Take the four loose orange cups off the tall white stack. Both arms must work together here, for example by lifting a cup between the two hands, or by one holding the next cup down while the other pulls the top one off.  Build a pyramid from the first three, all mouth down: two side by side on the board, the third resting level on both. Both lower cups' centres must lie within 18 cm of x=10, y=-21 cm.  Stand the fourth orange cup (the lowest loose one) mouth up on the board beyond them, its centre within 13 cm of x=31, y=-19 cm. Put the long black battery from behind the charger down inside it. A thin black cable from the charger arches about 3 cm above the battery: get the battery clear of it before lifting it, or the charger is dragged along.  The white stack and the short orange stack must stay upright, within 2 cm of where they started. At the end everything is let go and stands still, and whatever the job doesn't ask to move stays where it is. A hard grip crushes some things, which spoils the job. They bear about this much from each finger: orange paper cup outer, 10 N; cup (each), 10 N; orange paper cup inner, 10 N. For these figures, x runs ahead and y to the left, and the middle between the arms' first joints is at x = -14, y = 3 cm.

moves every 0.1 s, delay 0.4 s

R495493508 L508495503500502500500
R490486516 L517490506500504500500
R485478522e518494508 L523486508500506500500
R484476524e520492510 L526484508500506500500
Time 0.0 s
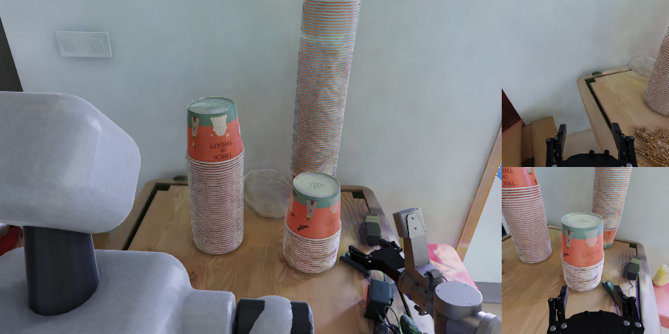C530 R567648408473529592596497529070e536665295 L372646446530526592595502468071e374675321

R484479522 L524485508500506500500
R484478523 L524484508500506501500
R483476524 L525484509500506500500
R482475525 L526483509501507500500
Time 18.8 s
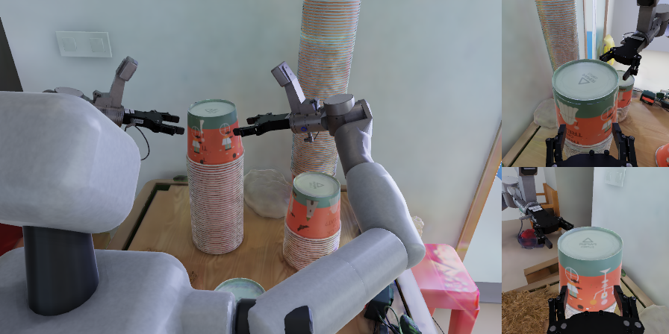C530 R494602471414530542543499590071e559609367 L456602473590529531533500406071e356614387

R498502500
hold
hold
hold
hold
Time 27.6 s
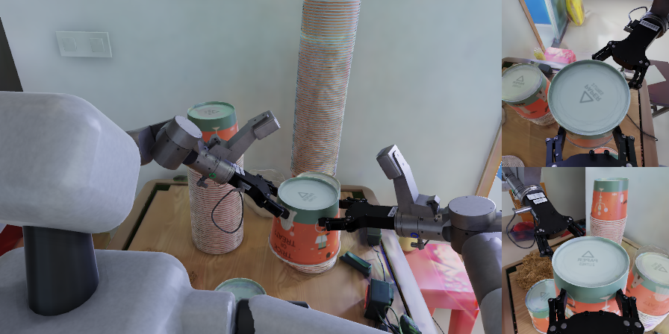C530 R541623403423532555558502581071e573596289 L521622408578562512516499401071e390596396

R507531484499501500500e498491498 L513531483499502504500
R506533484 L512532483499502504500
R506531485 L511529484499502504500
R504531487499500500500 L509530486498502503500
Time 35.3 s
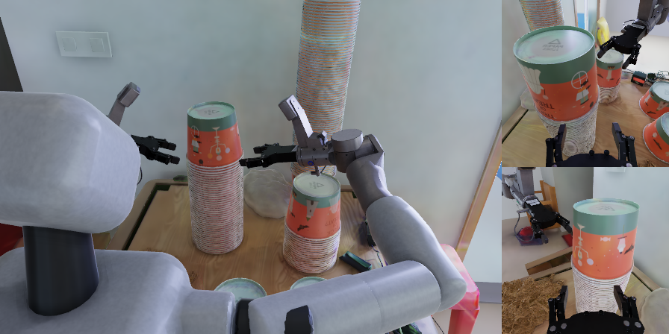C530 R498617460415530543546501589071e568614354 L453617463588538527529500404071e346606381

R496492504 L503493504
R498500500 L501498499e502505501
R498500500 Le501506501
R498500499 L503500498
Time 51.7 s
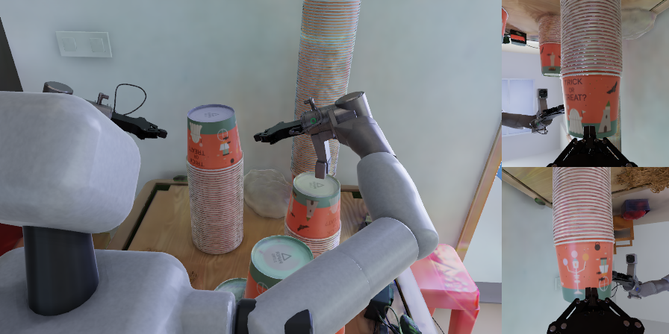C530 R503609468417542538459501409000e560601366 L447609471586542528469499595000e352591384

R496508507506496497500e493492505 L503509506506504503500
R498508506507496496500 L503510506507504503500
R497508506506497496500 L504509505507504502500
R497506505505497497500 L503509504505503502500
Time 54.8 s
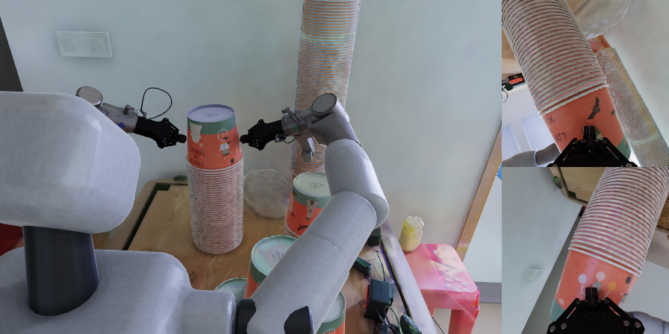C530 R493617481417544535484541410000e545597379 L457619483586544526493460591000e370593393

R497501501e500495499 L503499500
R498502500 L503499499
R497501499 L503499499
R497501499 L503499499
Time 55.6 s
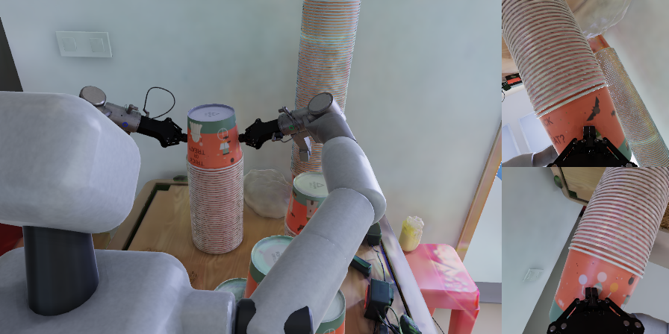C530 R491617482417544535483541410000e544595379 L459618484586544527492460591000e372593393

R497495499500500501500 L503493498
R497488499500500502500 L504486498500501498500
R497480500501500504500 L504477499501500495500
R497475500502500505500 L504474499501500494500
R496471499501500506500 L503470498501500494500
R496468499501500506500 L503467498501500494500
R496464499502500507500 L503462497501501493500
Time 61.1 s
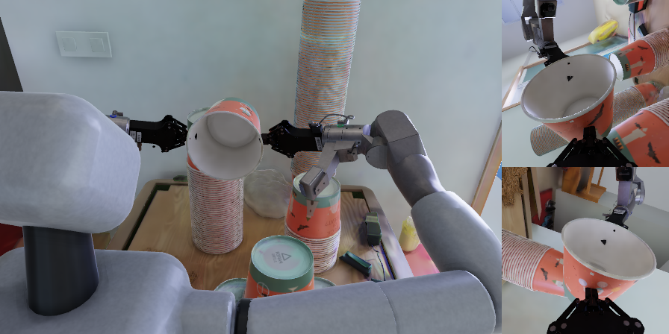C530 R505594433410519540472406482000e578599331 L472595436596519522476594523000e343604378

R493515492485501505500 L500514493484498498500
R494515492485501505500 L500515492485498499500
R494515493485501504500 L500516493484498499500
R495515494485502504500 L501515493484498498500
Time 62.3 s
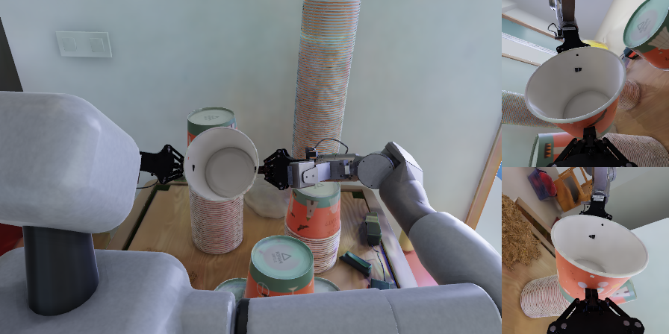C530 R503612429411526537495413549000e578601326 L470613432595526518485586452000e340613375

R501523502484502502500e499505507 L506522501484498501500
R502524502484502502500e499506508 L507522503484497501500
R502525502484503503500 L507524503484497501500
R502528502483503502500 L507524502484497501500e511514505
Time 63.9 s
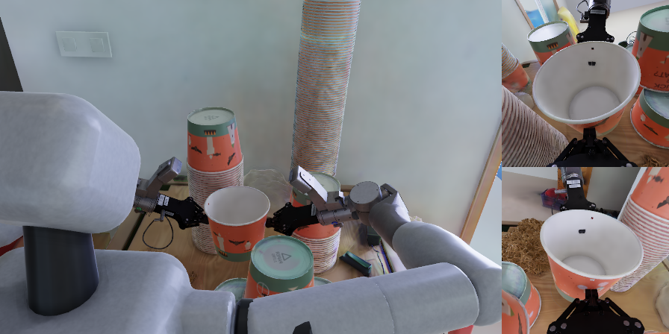C530 R510655433414545526519481596000e576604339 L477656437589545507499518402000e352627381

R497523497 L501522497
R497519497499499499500 L501517498
R498518498 L502516499500500501500
R497518497 L501517498
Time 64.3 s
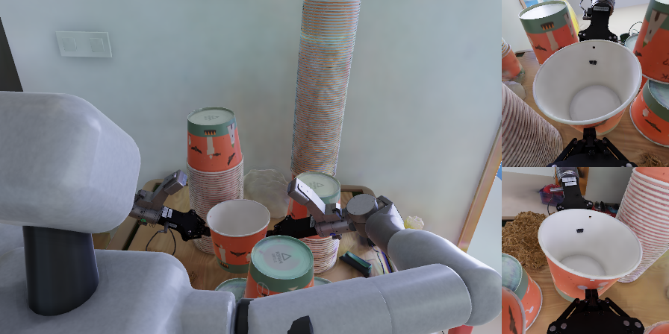C530 R510666433415547525521487597000e575607341 L477667436588547507501513401000e355632380

R498513498499500499500 L502511498
R497511498 L501509499
R497509498 L501508499
R497508497 L501507499
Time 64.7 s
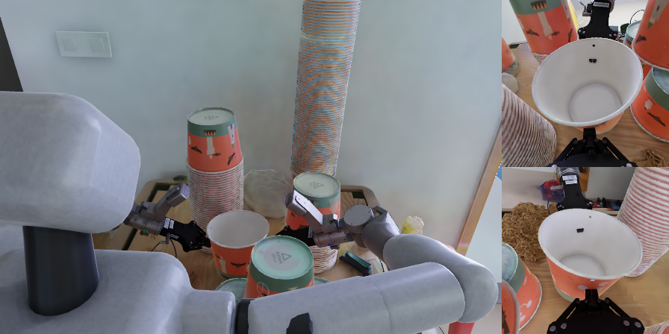C530 R510674433416548525521487597000e574609344 L477675436587549507501512401000e356634380

R498507498 L502506499500501501500
R498506498 L501505499
R497506498 L501503499e502506498
R497506498500499499500 L501504499e502507497
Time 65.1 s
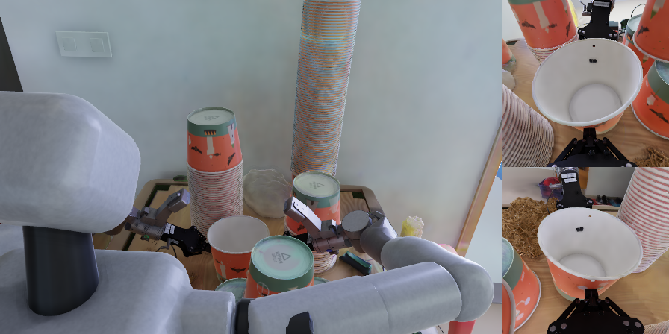C530 R510678433417549525522488597000e573610345 L477679436587549507501511401000e357636380

R498506498 L502503499
R498503499
R498501499
R497500498
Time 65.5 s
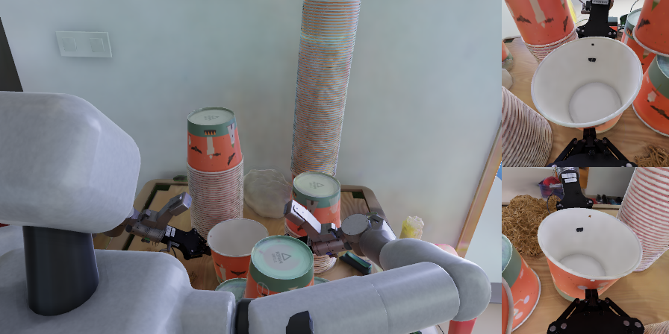C530 R510680433417550525521487597000e573611345 L477681436586551506500512401000e357637379

R497500498
R497500498
R497499498
R497499499
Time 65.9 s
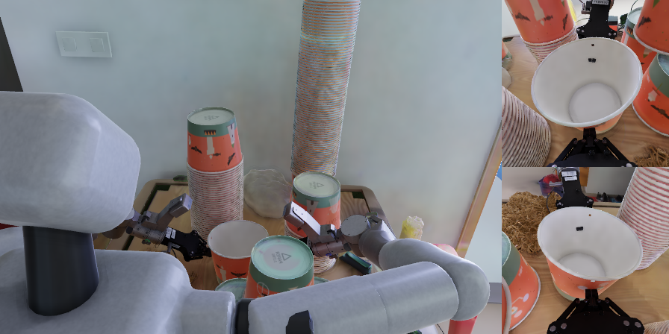C530 R510682433417550525521487597000e573611346 L477682436586551506500511401000e358638379

R498499499
R496506499502499502500 L500503500503500502500
R495512500505499504500 L498507501506500503500
R496515500504499504500 L499508498504501503500
R497513499 L500508498
R498508500 L501506499
R498505500 L501504499
R503499499 L496499498
R507495497 L492495497
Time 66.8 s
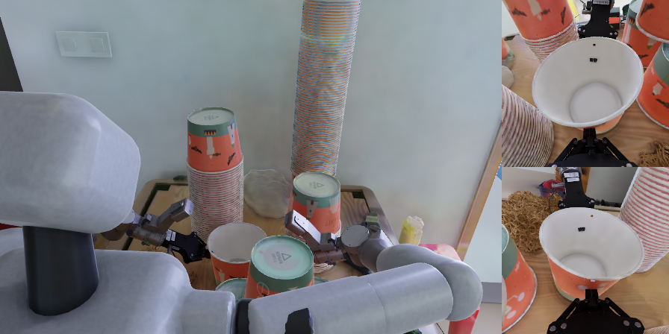C530 R510686433415546526521483596000e572614347 L477685436584553509500517401000e357638379

R513491496 L487491498
R516489497 L484489501
R516487498 L484488501
R515486498 L485487501
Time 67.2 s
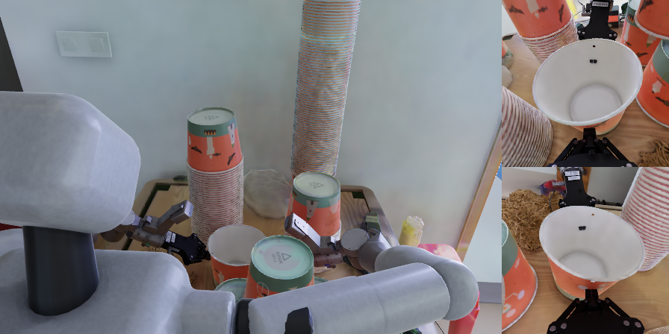C530 R510687432414545525520483597000e572614348 L476686436584553508499517401000e357638379

R510491499 L490492501
R505496500 L495497502
R502499500 L497501501
R502499501 L497501502
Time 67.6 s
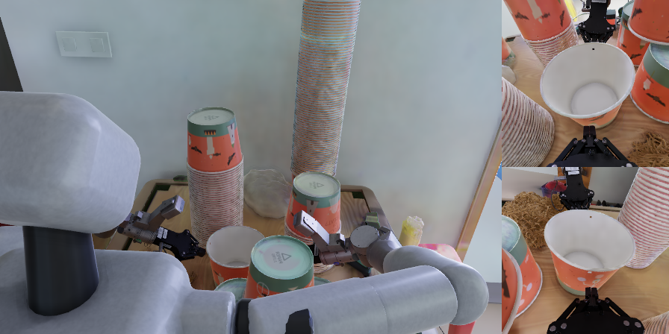C530 R515683430414545525520483597000e573613345 L471681435585553508499517401000e353636377

R502499501 L497501502
R502499501 L498501501
R502499500 L499501501
hold
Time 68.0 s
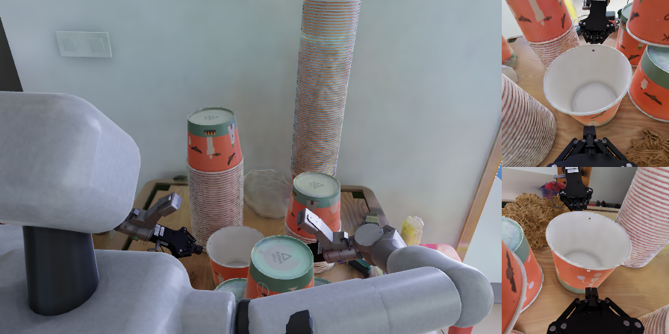C530 R516682430414545526520483597000e574612344 L470679435585553508499517401000e351635376

hold
hold
hold
R508490499500502498540 L493492497500497499500
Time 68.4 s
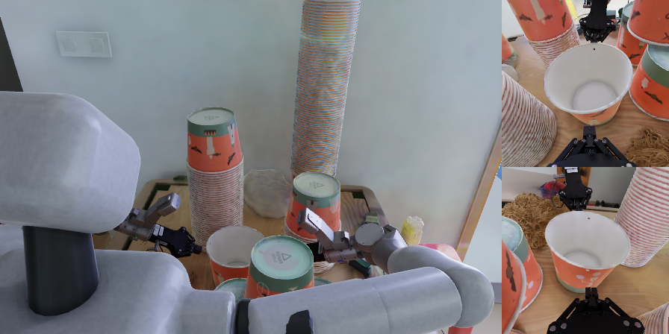C530 R516681430415545526520483596000e574612343 L470679435584553508499517401000e351634376

R517479498500503495540 L486484495499494498500
R525467499501504494540 L479477492498493497500
R528462499502505493522 L477473490497492497500
R535464500502507493509 L475471489497491497500
R539468501501507493500 L475470488498491496500
R540479502500508494500 L478475490498492496500
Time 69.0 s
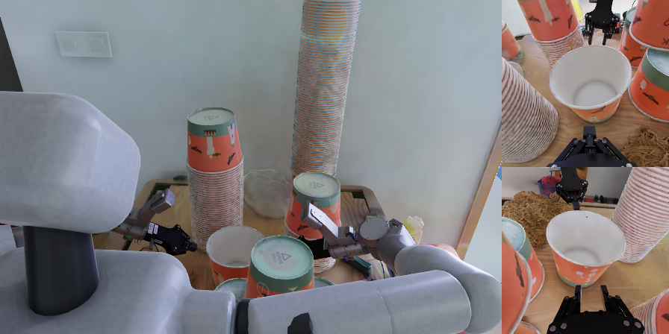C530 R520678429417549527522483596030e575610340 L467676434584552512504516401000e347634374

R537486503501508496500 L482480492498494497500
R535492502500508496500 L485483493499495498500
R536496502499508496500 L486484494499495498500e489497483
R537498503499508497500 L486485494499495498500e490497483
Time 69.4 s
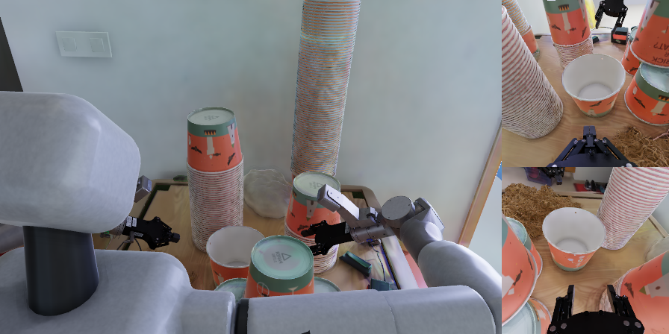C530 R535664429426558535529480594050e578606328 L456664430585548522519510402000e336629364

R537501503499509497500 L487485495499496498500
R536504504499509497500 L487486494499496498500
R537506505499510497500 L487486495499495498500
R536507506499510497500 L488487495499496499500
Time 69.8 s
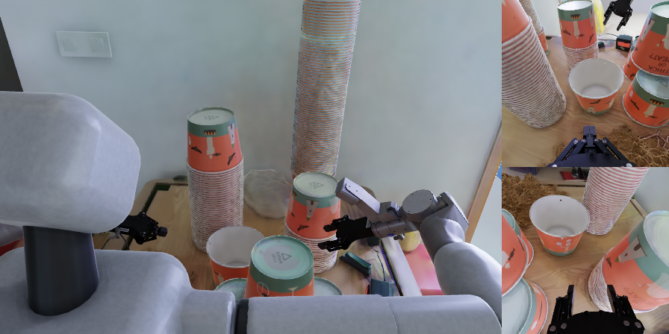C530 R549661429434562542538479590050e579605324 L449657428585546527527507404000e330627357

R534512507498510497500 L489487495499496499500
R533517509497511497500 L488487495500496498500
R527518509497510497500 L489488495500497498500
R521522513497510497500 L491490496500497499500
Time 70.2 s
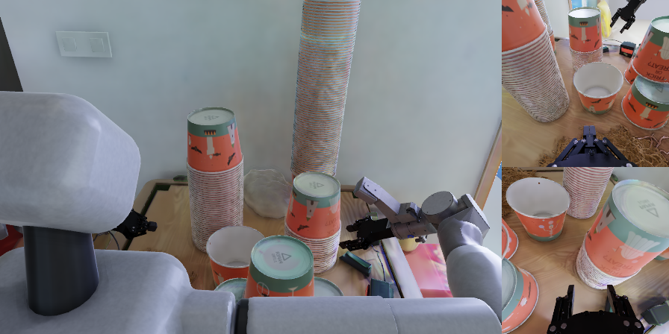C530 R564663431442565549548479585050e579605323 L444651426584544532534504406000e326623351

R517528516497511497500 L493491497500497499500
R511525513497508498500e498509511 L495493497
R506524511497507498500e498510510 L496495498500499499500
R504525512498507499500 L497496498
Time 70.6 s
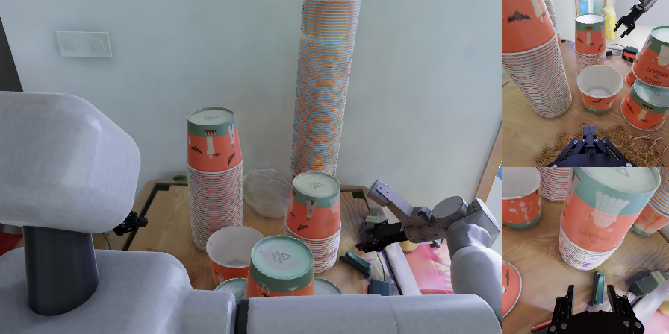C530 R577668435453569556560479577050e579606325 L440646424583542536539502408000e323619346

R501524509498505499500 L498497499
R502517509498504499500 L498497499500499500500
R502514507498504499500 L499497499
R501511506499503499500 L499498499
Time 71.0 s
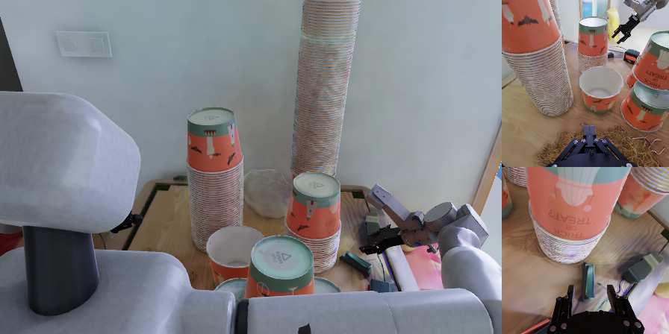C530 R581677441463572559569479569050e578608330 L438643423583541538541501409000e322617343

R501510504499502499500 L499498499
R501509503499502500500 L499498499
R501508503 L500498499
R501507503499502499500 L500498499500499499500
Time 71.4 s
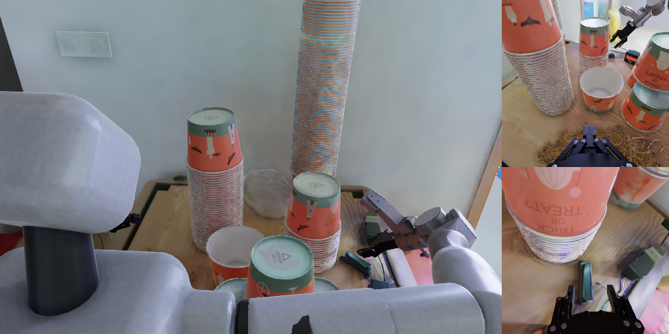C530 R582683445468573560573479565050e577609333 L437643423583541538542500409000e321616342

R500506503 L500498499
R499506503499501500500
R499506502 L500499500
R500504501
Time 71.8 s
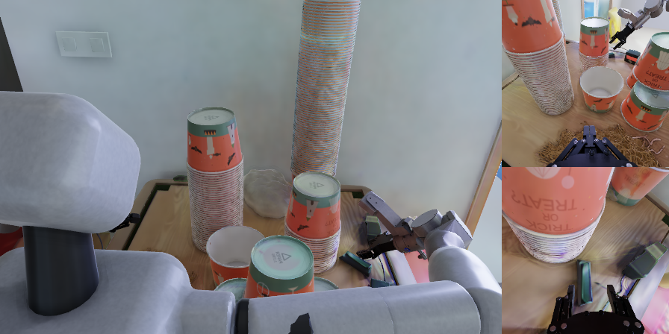C530 R583686446470574560575479563050e577610335 L436642423582541539542500409000e321615342

R500503500
R500502500
R500502500
R500502500
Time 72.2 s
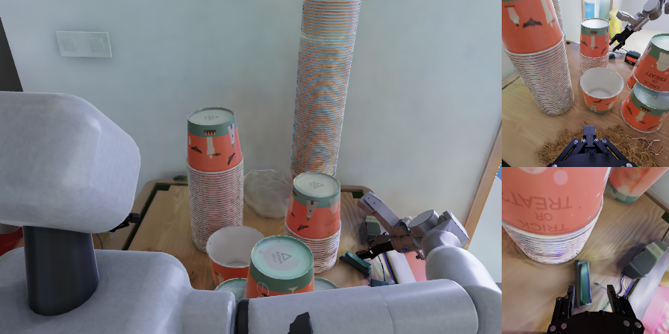C530 R583687447471575560575479562050e576610336 L436642423582541539543500410000e321615341

hold
hold
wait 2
R496510504
R493520508499501501500
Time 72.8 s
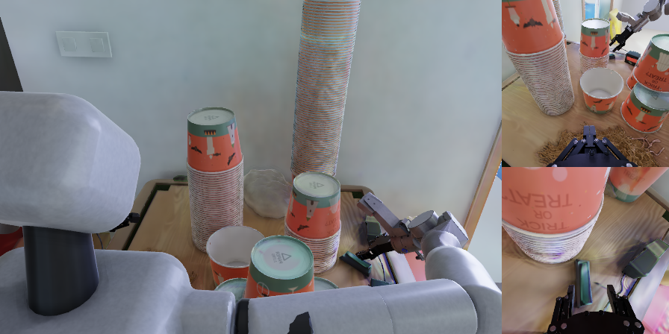C530 R583688447471575560575479562051e576611337 L436642423582541539543500410000e321615341

R490525509498501502500
R492522508
R495515505
R496512505499500501500
R497510506
R496509505
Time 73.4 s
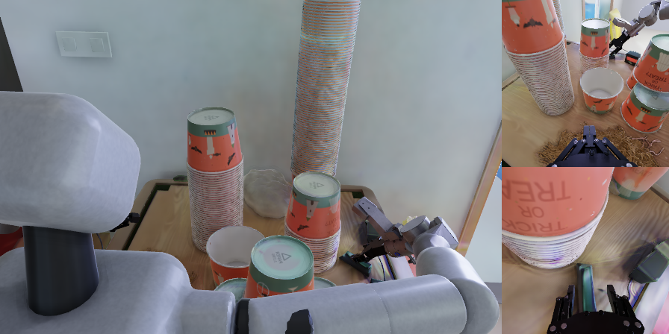C530 R581694450471575560577481561051e575613341 L436642423582541539543500410000e321615341

R497507504
R498506504
R498505503
R498505503
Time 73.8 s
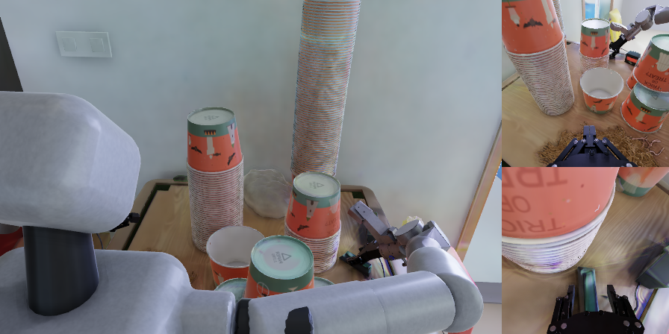C530 R579700453470575559577482561051e572616345 L436642423582541539543500410000e321615341

R498504503
R498504503
R499503502
R500502501
